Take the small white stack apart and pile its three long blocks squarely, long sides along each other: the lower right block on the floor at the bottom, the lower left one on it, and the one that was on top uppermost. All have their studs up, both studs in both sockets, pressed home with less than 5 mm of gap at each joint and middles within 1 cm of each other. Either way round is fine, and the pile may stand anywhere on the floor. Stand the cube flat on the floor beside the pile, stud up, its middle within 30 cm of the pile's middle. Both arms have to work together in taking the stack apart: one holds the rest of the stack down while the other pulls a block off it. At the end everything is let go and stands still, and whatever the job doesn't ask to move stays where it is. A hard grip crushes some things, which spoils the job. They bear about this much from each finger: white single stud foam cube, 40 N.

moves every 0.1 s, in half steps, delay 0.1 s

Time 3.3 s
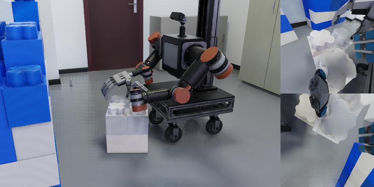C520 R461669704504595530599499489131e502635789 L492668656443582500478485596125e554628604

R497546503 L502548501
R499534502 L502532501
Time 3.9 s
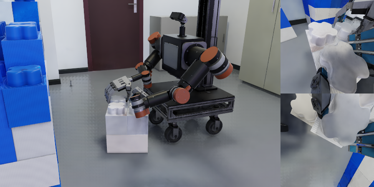C520 R461678704504595530599499489094e501636791 L492677656443582500478485596098e554629604

R497496501502500501464 L500498500500500500479
R500498500500500500489
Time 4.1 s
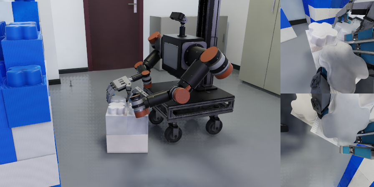C520 R461678704504595530599499489071e500634790 L492677656443582500478485596085e554629604

L501502498500500500506
R500504500 L501496498
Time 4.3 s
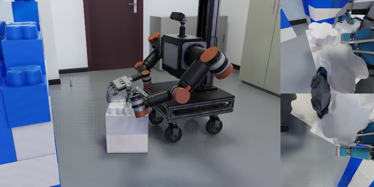C520 R461678704504595530599499489067e500634790 L492677656443582500478485596083e554629604

R500506500 L500488500
L500480500
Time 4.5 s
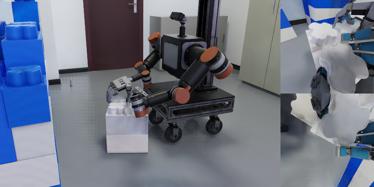C520 R461678704504595530599499489067e500634790 L492676656443582500478485596083e554629604

L500476500
Re491490497 L498464499
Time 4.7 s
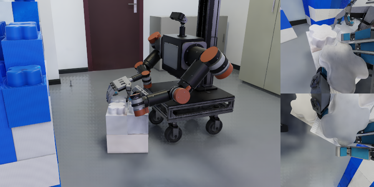C520 R461679704504595530599499489067e500634791 L492674656443582500478485596083e554629604

Re489488496 L498452499
L500448500
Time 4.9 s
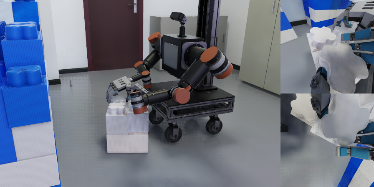C520 R461679704504595530599499489066e499633790 L492669656444583500478485596083e554629604

L500448500
L502460501
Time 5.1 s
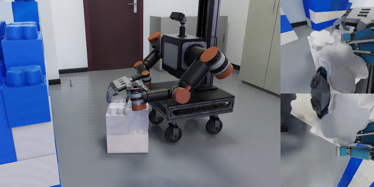C520 R461679704504595530599499489066e498633790 L492664656444583500478485596083e554628603

L506470500
L504484499
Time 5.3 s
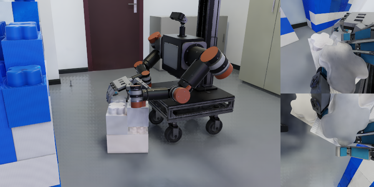C520 R461679704504595530599499489066e498633790 L493660656443582500478485596083e553628603

hold
hold
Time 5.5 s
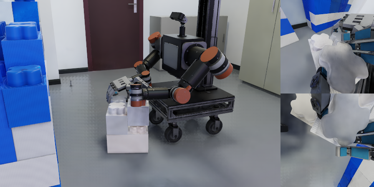C520 R461679704504595530599499489066e498633790 L493658656443582500478485596083e554628603

hold
R499500496500496500500 L506500489500498500500
R499498491500490500500 L511500481500496500500
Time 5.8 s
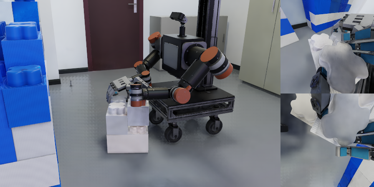C520 R461679704504595530599499490066e498633791 L493658656443582500477485596083e554629603

R500498489500488500500 L523504459500492500500
R498500487500488500500 L534504440500490500500
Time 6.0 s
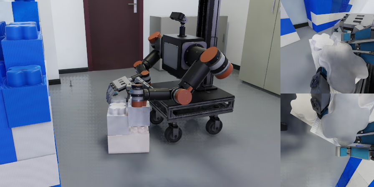C520 R460678703502595531600499494066e497633791 L495658653443582498475485596083e556631601

R499500485500486500500 L542508424500486500500
R498500487500486500500 L548508413500484500500
